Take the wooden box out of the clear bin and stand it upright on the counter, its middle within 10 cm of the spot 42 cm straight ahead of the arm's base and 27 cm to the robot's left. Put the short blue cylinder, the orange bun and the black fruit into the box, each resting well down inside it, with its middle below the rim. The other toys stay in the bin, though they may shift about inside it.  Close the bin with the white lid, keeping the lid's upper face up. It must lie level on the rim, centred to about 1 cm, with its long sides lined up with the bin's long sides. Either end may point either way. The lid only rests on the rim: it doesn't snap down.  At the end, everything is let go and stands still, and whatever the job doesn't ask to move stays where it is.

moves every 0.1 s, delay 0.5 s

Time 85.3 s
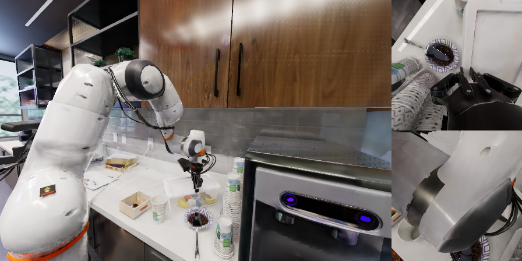C506 R503608440499600500465500594021e451477355

hold
R499500499499501501535
R499500499499501501535
R499500499499501501535
R499500499500500500525
R499498500500500500512
R499497500
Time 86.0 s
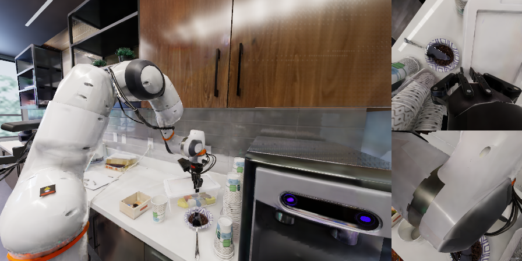C506 R503608440500600500465500594021e451477355

R499497500
R499497500
R499498500
R499498499
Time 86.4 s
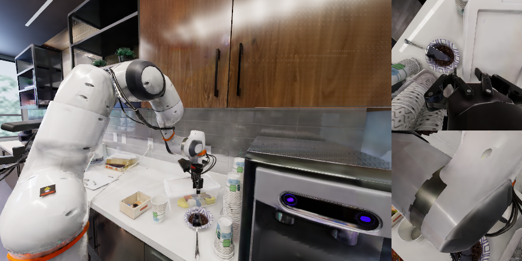C506 R503609439499600499466500594056e451477355

R499498499
R499498499
R499488499
R499478499
R493462497
R487450495
R475447492
R466450489
R464462487
R466474486
